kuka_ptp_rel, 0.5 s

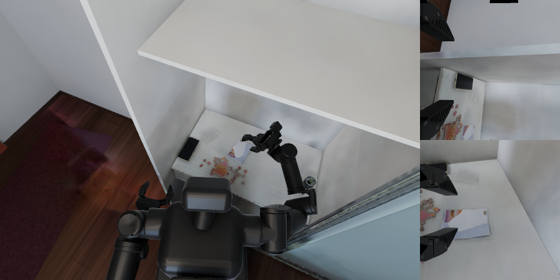R joints -28 -39 14 -91 -135 37 -70, 545 -225 128, 39 36 -84, -48 -70 -53, 67. L joints 71 7 10 -143 11 -9 -8, 270 237 169, 96 -14 -24, -14 -99 1, 108. Camera -159 -11 1302, 52 1 -85, 5 -100 2

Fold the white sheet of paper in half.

R: PTP_REL {A1 -1.30, A2 -0.47, A3 -0.83, A4 -1.77, A5 -2.66, A6 -0.91, A7 -3.12}
R: GRIP(75.0)
